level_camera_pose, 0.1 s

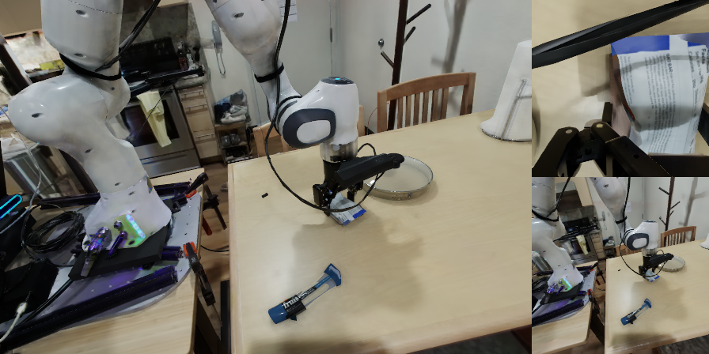R 127 488 557, 0 100 0, -91 0 -41, 75. Camera 494, -9 54 84, 99 16 0
R532622389500600500409500459075

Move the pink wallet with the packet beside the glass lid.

R531622389500600500409500459088
